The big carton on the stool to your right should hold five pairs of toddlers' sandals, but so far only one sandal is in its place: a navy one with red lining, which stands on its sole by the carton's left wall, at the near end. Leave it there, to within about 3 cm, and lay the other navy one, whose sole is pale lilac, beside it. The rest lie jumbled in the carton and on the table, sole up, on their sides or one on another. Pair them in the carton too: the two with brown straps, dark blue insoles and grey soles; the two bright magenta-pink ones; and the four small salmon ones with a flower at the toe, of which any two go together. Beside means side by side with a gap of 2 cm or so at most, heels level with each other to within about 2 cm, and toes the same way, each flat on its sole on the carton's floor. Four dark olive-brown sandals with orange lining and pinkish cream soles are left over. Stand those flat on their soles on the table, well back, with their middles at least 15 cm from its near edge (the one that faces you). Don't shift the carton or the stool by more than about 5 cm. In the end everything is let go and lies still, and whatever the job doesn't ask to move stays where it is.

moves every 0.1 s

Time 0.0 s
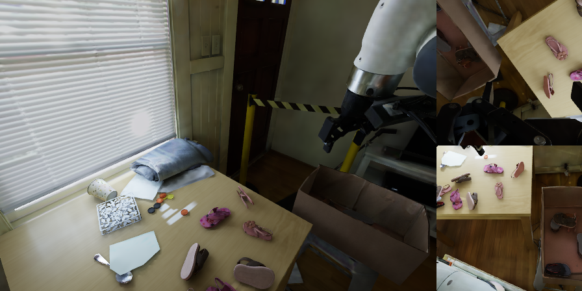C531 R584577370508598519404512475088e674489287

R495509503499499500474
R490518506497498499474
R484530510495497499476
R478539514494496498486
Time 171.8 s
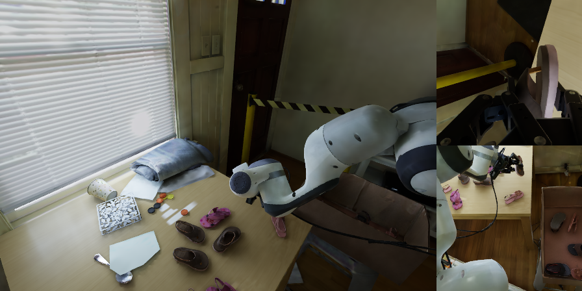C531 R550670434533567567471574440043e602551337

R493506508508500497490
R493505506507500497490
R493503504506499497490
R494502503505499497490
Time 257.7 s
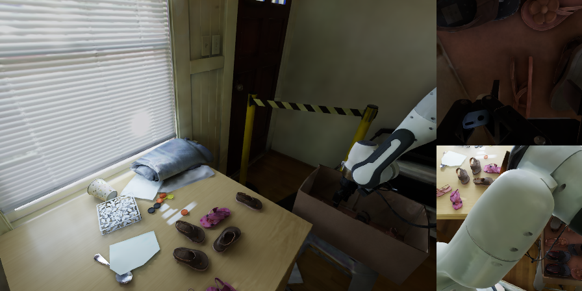C531 R657698438500600499413500450074e675538378

R499505503
hold
hold
R501497499
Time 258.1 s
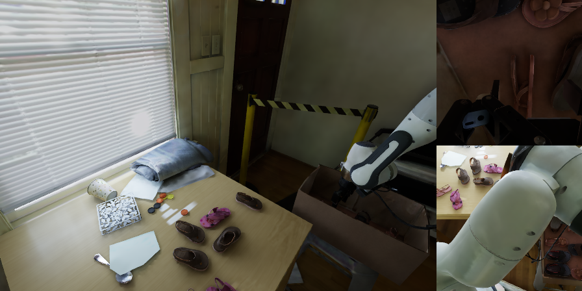C531 R656699439500600500413500450074e675540379

R501497498
R501497498
R501497498
R501497498
R501497498
R501497498
R500497498
R500497498
R500497498
R501498498
R501498498
R501499498
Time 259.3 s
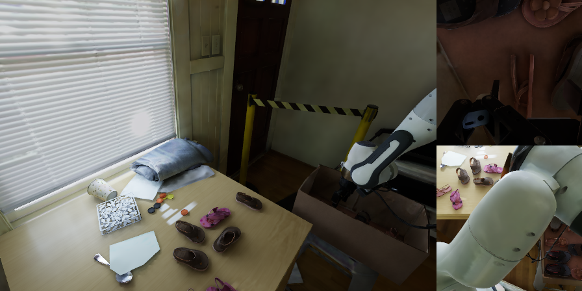C531 R656699439500600500413500450074e675540379

hold
hold
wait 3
R501509501499499500500
R501517501498498499500
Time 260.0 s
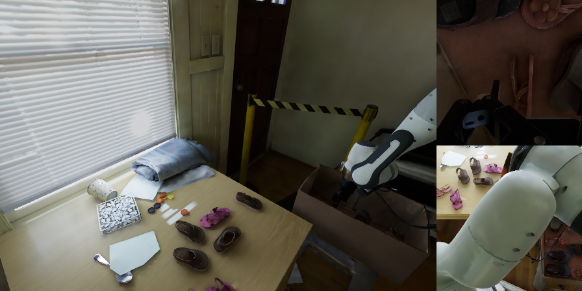C531 R656699438500600500413499450074e675540379

R501527501497497499500
R501537502496497498500
R502541504496498498500
R501541506497498499500
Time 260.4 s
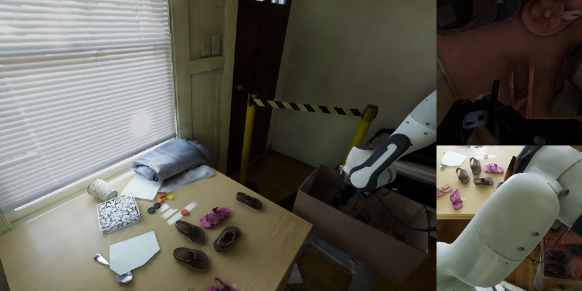C531 R657704437500600497414498448074e675544380

R501539507
R501536507
R502529507
R502526507
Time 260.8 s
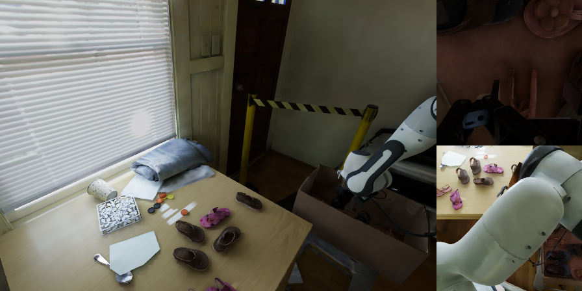C531 R657711437500600495415497448074e675550382

R502524507
R502523507
R501523506
R501523505
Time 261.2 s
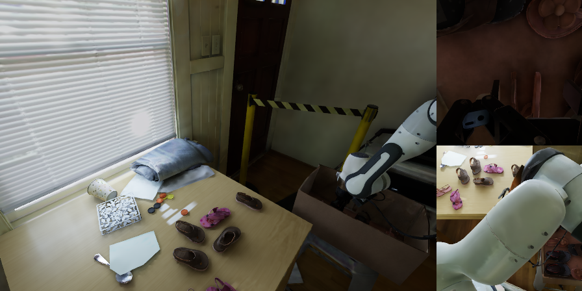C531 R657714437499600495415497448074e675553383

R501523505
R501521505
R501518506
R501515506
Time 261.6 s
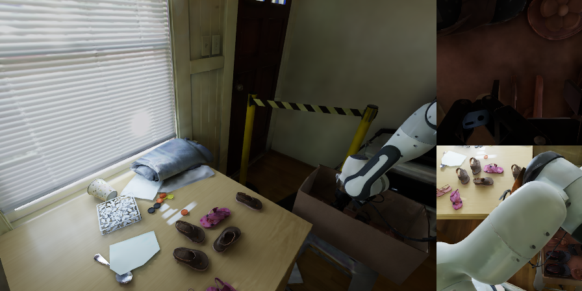C531 R657717437499600495415497448074e675556383

R501513506
R501512505
R501512505
R501511504
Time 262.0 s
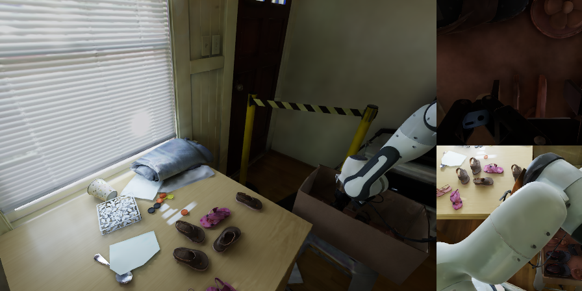C531 R657718438500600495415497448074e675557383

R500509503500499498460
R500505502500500499460
R500502501500500499460
R501499500500500499460
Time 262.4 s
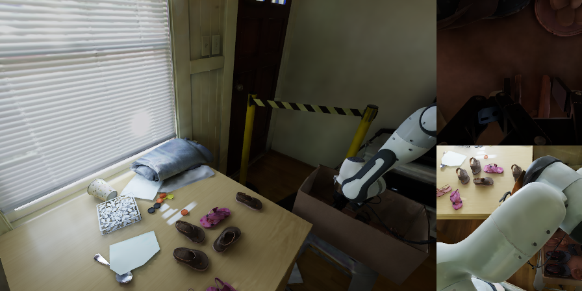C531 R657721439501600496415498447048e674560384

R502497499500501499460
R501497499500501500460
R501497498500501500462
R501497498500501500463
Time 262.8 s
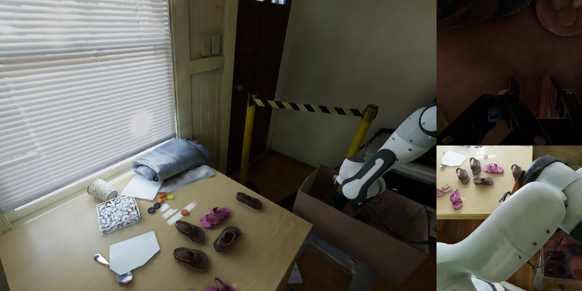C531 R657721439501600496415499447038e674560384

R501497498500501500463
R501497498
R501497498
R501497498
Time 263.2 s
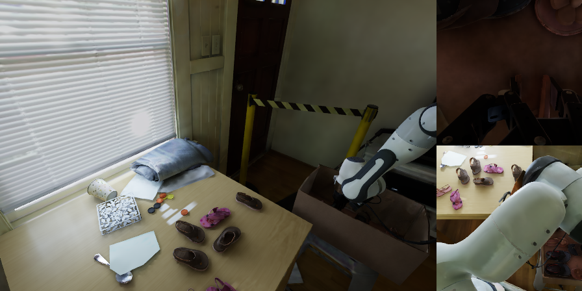C531 R657721439501600496415499447038e674560384

R501497498
R501497498
R500497498
R499498499
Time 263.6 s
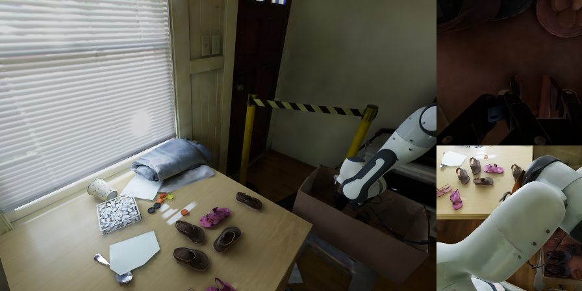C531 R657720438501600496415499448038e674559384

R499498499
hold
hold
hold
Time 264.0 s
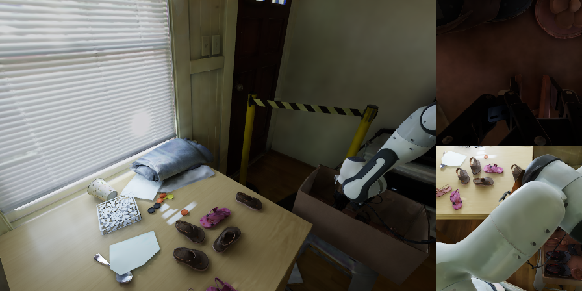C531 R657720438501600496415499448038e674558384

hold
R498501501
R498501501
R498501501
R498501501
R498501501
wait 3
R500490501
R500480501
R500462501
R501448499
R502435497501497498490
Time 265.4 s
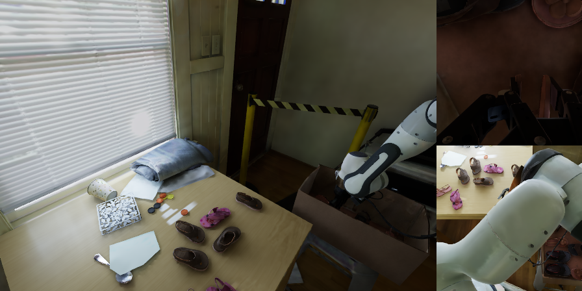C531 R656712441500600498415499448038e675552382

R503428493502495497490
R504420490504492495490
R503415488506491494490
R501412487508490493490
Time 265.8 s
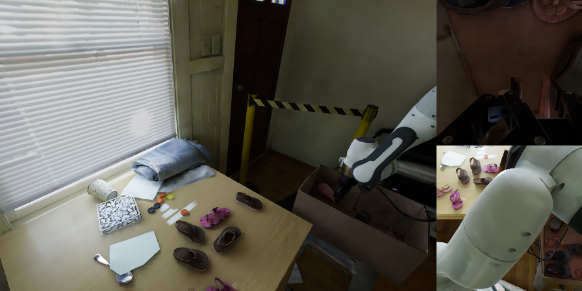C531 R656691442502600504419504441038e674534376

R500411487509490493490
R490413483510490492490
R482416480510490492490
R472432476510491492490
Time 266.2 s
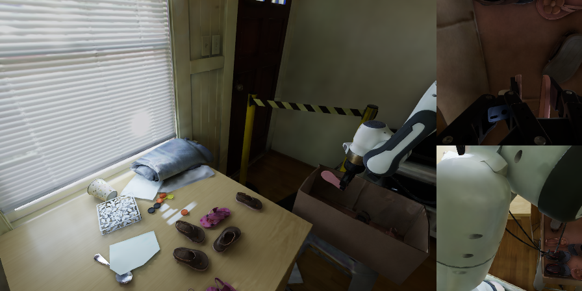C531 R653668439508599514427515433038e668516364

R466447475509492493490
R464460475508493493490
R474473482506495495490
R473480485506496496490
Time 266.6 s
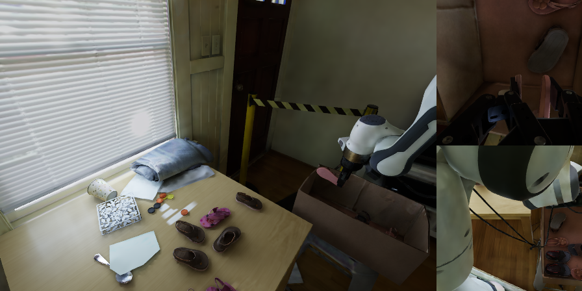C531 R642658432512597522434525429038e659507353

R471485487506496496490
R465486486507495496490
R470488489506496496490
R467490489506496496490
